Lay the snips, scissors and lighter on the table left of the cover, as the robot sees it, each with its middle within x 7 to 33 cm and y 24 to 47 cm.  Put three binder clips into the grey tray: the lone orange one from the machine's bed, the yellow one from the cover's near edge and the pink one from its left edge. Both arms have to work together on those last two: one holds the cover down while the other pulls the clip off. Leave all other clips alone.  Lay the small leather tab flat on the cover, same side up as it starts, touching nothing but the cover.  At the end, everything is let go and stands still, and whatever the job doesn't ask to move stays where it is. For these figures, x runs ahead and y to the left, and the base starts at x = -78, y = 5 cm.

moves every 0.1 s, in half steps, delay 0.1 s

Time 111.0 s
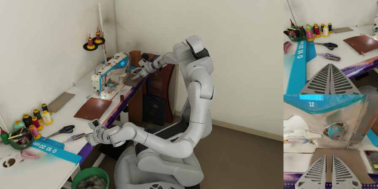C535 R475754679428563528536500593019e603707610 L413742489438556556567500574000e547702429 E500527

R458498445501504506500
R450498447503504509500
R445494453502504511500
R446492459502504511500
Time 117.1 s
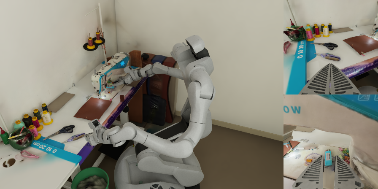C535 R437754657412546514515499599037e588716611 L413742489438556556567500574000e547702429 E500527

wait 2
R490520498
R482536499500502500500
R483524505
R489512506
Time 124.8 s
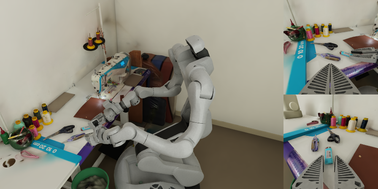C535 R410761533416546470466501594037e560726587 L413742489438556556567500574000e547702429 E500527

hold
hold
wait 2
R507474507
R514448514
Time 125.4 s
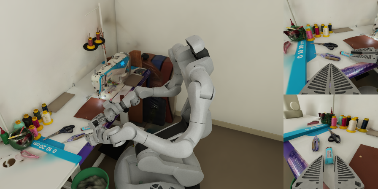C535 R411760532416546469465500594037e560726588 L413742489438556556567500574000e547702429 E500527

R524460540501502496508
R533488560501502494508
R536502565501502492505
R536504563501502492500
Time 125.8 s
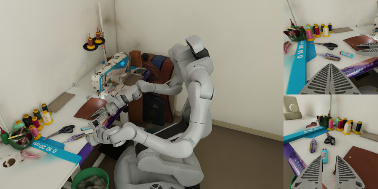C535 R415753541417547471467500594043e563726591 L413742489438556556567500574000e547702429 E500527

R536502565501502494500
R538504563501502494500
R538506563501500492510
R538504565501500492510
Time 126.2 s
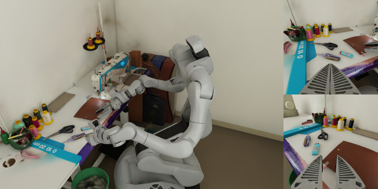C535 R421753554418550472468500595046e568725596 L413742489438556556567500574000e547702429 E500527

R536504563501502494506
R539504561501502494500
R538504563501502494500
R539504561501500494500
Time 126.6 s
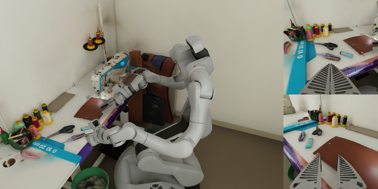C535 R427753568419553474469500595052e573723602 L413742489438556556567500574000e547702429 E500527

R539504561501500492500
R539504561501502492500
R537502561501502494507
R537504561501502494507
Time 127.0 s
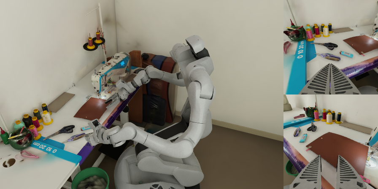C535 R433753581421557476471500596054e578720607 L413742489438556556567500574000e547702429 E500527

R539504561501502494500
R539502561501500492500
R539502561501500492500
R541504557501506494514
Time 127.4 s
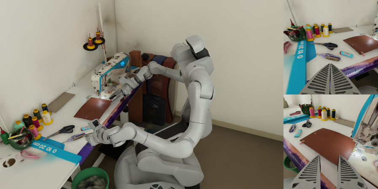C535 R440752594423560478472500596058e584717612 L413742489438556556567500574000e547702429 E500527

R548506554499510494514
R548506552499510494507
R551508549499514494524e550478494
R552510543499516496524
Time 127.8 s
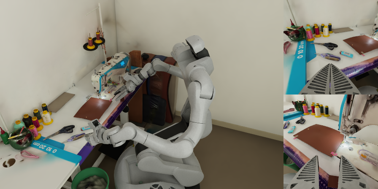C535 R448753606424563483478500598076e590714613 L413742489438556556567500574000e547702429 E500527

R546508540501516496513
R537506532501512496500
R523504520500508498500
R516510517
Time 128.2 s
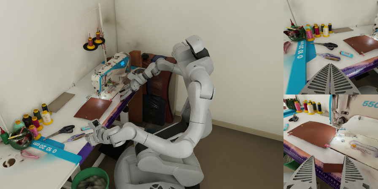C535 R455754613424564490487500599093e598711610 L413742489438556556567500574000e547702429 E500527

R511510518
R513514520
R511512518
R510510516
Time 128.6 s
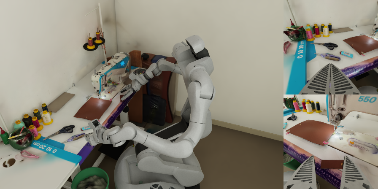C535 R457756615424564490488501599093e601709609 L413742489438556556567500574000e547702429 E500527

R508508515
R506508515500504498500
R506508515
R506506515e507492505
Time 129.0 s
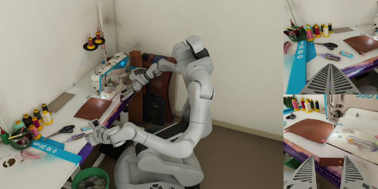C535 R458758616424565491489501599093e602708609 L413742489438556556567500574000e547702429 E500527

R504504513
R505502507
R503500505
hold
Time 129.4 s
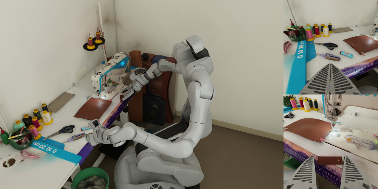C535 R459759618424565492489500599093e603708610 L413742489438556556567500574000e547702429 E500527

hold
hold
hold
hold
hold
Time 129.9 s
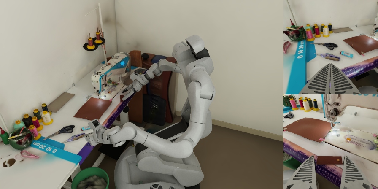C535 R459759618424565492490501599093e603708610 L413742489438556556567500574000e547702429 E500527

hold
R492508501
R486516500
R486516498
R492512501
R496508501
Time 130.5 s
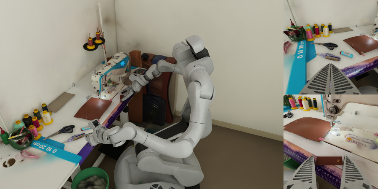C535 R457761618424565492490501599093e602708611 L413742489438556556567500574000e547702429 E500527

R496506499
R498506500
R498506500
R498504500502500500495
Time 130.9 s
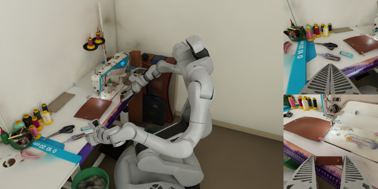C535 R457762618424565492490501599093e601708610 L413742489438556556567500574000e547702429 E500527

R500504500502500500495
R500502500500500500494
R500502500500500500494
R500502498500498500494
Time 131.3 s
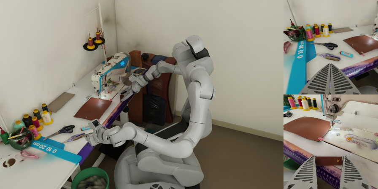C535 R457762619424564492490500599085e602708610 L413742489438556556567500574000e547702429 E500527

R500502498500498500494
R500502500500500500494
R502502500500500500495
R502502500500500500495
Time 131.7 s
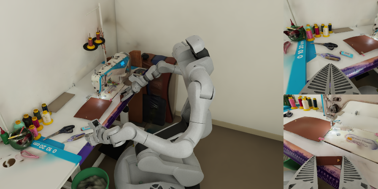C535 R457762618424564492489500599081e601708610 L413742489438556556567500574000e547702429 E500527

R492472497500500500507
R485442493
R483448493
R489476494
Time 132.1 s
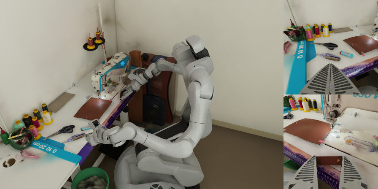C535 R456757618424565492490500599081e599710611 L413742489438556556567500574000e547702429 E500527

R496492499
R496492499
R496492499
R496492497
R498496500
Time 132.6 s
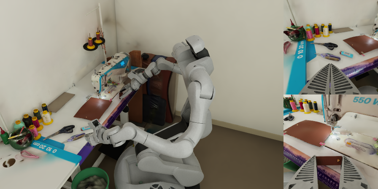C535 R455755618424565492489500599081e598711611 L413742489438556556567500574000e547702429 E500527

hold
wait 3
R476496486500512500500
R452494472500524500500
R438486456498526500500
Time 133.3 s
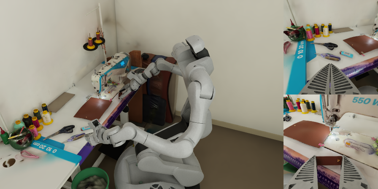C535 R453756616424565496495500600081e594714607 L413742489438556556567500574000e547702429 E500527

R435484461500526502500
R434486459500520502500e416534430
R439490454500514502500e426522445
R445496455500508502500
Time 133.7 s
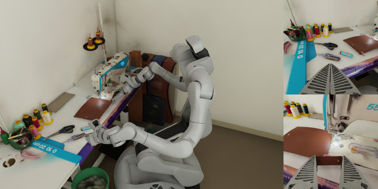C535 R441754608424565508511500599081e577723592 L413742489438556556567500574000e547702429 E500527

R449498455
R447502453
R451502454
R451500454
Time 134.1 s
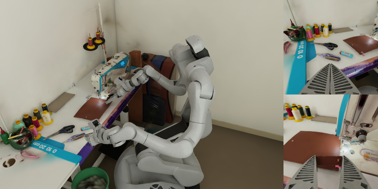C535 R430754598424564510513500599081e566725584 L413742489438556556567500574000e547702429 E500527

R449502451
R451502454e450500484
R470498473e468502499
R471500481
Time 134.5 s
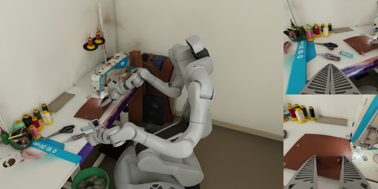C535 R422754589424565510514500599081e557725580 L413742489438556556567500574000e547702429 E500527

R469506479
R469506479
R474504486
R485502493e484502510
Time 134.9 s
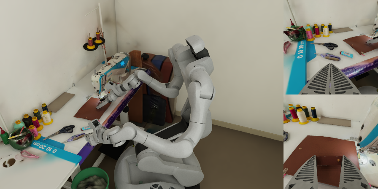C535 R416755586424565510513501599081e553725579 L413742489438556556567500574000e547702429 E500527

R493508495e493502517
R495514495
R495516493
R499516494
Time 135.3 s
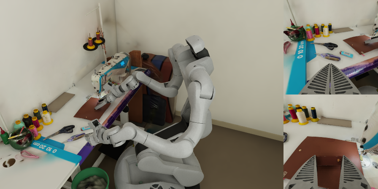C535 R414756585424564510514500599081e552725581 L413742489438556556567500574000e547702429 E500527

R499514492
R499514494
R499514496
R501512496e500502514
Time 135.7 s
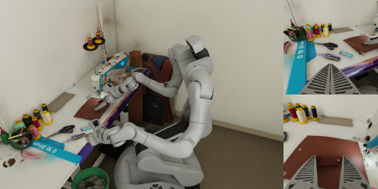C535 R413758584424564510514501599081e552725582 L413742489438556556567500574000e547702429 E500527

R500508498500500498514e498502514
R502504498500500498512
R500500498502500500507
hold
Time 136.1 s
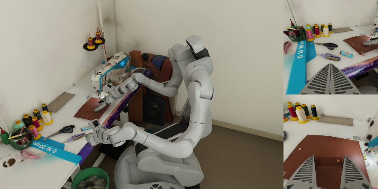C535 R413759584424565510514501599091e552725584 L413742489438556556567500574000e547702429 E500527

hold
hold
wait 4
R511476506
R523454510
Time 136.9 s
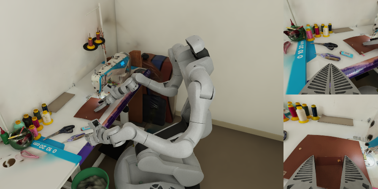C535 R414759584424564511514500599091e553725584 L413742489438556556567500574000e547702429 E500527

R539464524498500502475
R549484536498498502474
R556500542500498500489
R556502540500498500488
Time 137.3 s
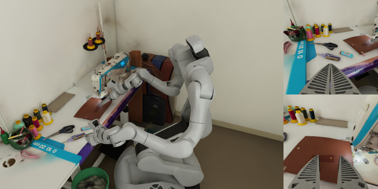C535 R421753590424564511514500599063e557725585 L413742489438556556567500574000e547702429 E500527

R556502542500498502487
R553500547500502502477e570490554
R553502551500504502485
R548500556502506502494
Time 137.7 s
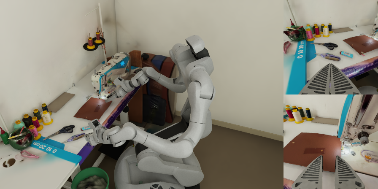C535 R431753600423563512515500599037e570724593 L413742489438556556567500574000e547702429 E500527

R544502556500508502494
R537502561500510502494
R533502560500512502500e545482523
R528502563500516502500e536486514
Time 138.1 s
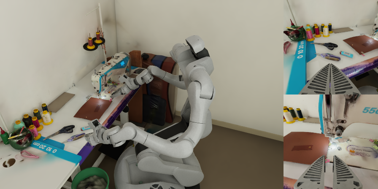C535 R439753612423561517522500598026e580721599 L413742489438556556567500574000e547702429 E500527

R526502567500518502500
R522502564500518502500
R514504561500516502500
R507504556500514502500
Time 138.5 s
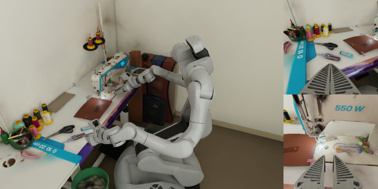C535 R444753624424560526533500594026e585719600 L413742489438556556567500574000e547702429 E500527

R503504547500510502500
R500502526
R490502515
R482502511
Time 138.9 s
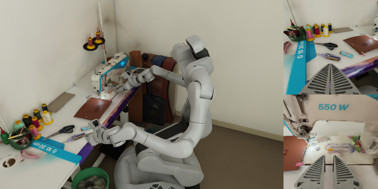C535 R444754632425559530538500592026e585720599 L413742489438556556567500574000e547702429 E500527

R478500511500502500500
R482500509
R485500508
R487500504
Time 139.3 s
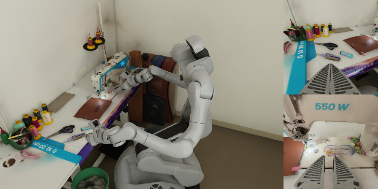C535 R441755634426559532539500592026e582721599 L413742489438556556567500574000e547702429 E500527

R488500502
R488500502
R488502502
R490500500
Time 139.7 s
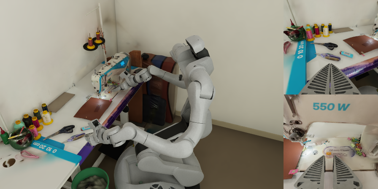C535 R439755635426559532539500592026e580722600 L413742489438556556567500574000e547702429 E500527

R494498499
R496498497
hold
hold
hold
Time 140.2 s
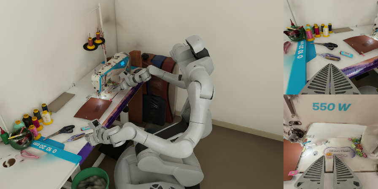C535 R438755635426559532539500592026e579722600 L413742489438556556567500574000e547702429 E500527

hold
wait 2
R493504503
R485510506
R474516512
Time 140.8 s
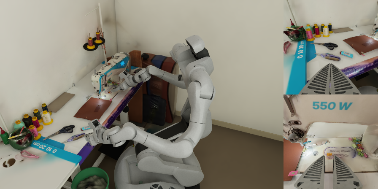C535 R437756635426560531539500592026e578722601 L413742489438556556567500574000e547702429 E500527

R465520515
R476514508
R489504504
R493504503
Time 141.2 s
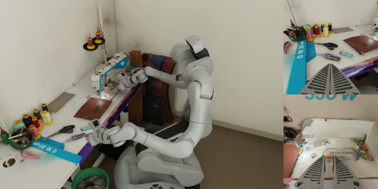C535 R433760637426560531539501592026e574723602 L413742489438556556567500574000e547702429 E500527

R491508503
R494506501502498500474
R498500500502498500474
R500498502502500500493
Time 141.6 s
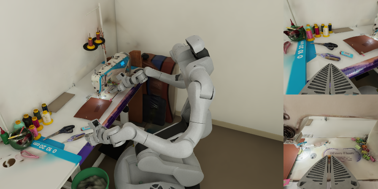C535 R432761637426560530538500592007e574723603 L413742489438556556567500574000e547702429 E500527

R502500502502500500494
R502500502502500500494
R502500500500500500494
R507492497
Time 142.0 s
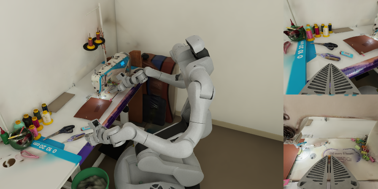C535 R432761638426559531538500592007e574723603 L413742489438556556567500574000e547702429 E500527

R512484498
R527474498
R539468496
R529480499
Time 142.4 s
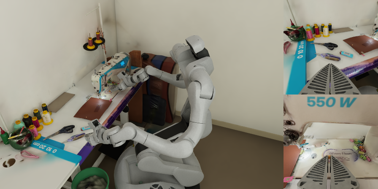C535 R435757637425559530538500593007e576722602 L413742489438556556567500574000e547702429 E500527

R512496500
hold
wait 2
R525498520
R547496538
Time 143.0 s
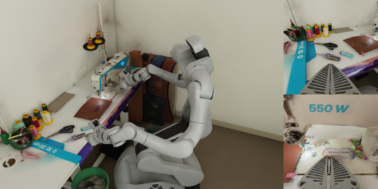C535 R438755638426559531538500592007e579721602 L413742489438556556567500574000e547702429 E500527

R556498543500498498494
R558500542498496498494
R556500542498496498494
R556500543500496498494
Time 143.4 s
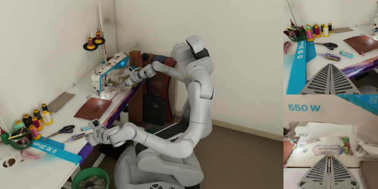C535 R448754647426560529537500593007e589717607 L413742489438556556567500574000e547702429 E500527

R555500545500496498494
R553500545498496498494
R551502549
R550504555499498496494
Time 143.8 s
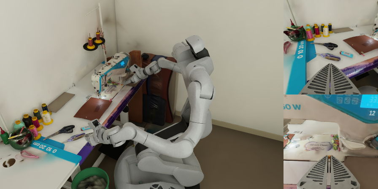C535 R459753656425561527535500594007e599710611 L413742489438556556567500574000e547702429 E500527

R550504555
R544504556498498498494
R541504561498496498494
R538504563
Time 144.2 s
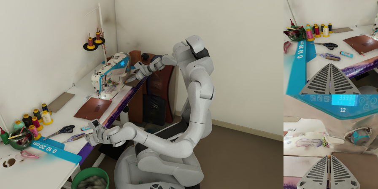C535 R468753668426562526533500594007e605703615 L413742489438556556567500574000e547702429 E500527

R536502563e514480516
R536502567500498498494e510482516
R534502568
R534502568
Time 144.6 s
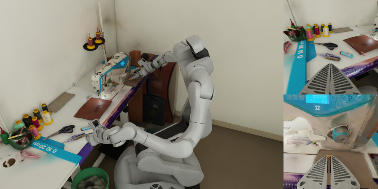C535 R475753680426563524531501595007e608699619 L413742489438556556567500574000e547702429 E500527

R534500568502498498494
R534500568
R533500570500496498494
R533500570
